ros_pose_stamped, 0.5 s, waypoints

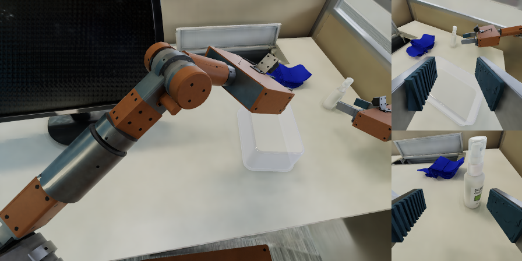R 592 -459 92, 89 23 -40, 21 -97 -10, 70. L 529 -131 249, 28 -83 -48, -91 -39 15, 42. Camera 215 101 565, 56 -11 -82, -12 -99 5
right_pose: {position: {x: 0.5917, y: -0.4592, z: 0.0919}, orientation: {x: -0.833, y: -0.060, z: -0.540, w: 0.099}}
right_gripper: {position: 0.0699}
left_pose: {position: {x: 0.5294, y: -0.1314, z: 0.2487}, orientation: {x: 0.738, y: -0.440, z: 0.388, w: 0.333}}
left_gripper: {position: 0.0424}

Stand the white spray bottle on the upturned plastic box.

right_pose: {position: {x: 0.5928, y: -0.4827, z: 0.0633}, orientation: {x: -0.810, y: -0.070, z: -0.579, w: 0.059}}
right_gripper: {position: 0.0698}
left_pose: {position: {x: 0.5451, y: -0.1359, z: 0.2665}, orientation: {x: 0.705, y: -0.495, z: 0.414, w: 0.295}}
left_gripper: {position: 0.0427}
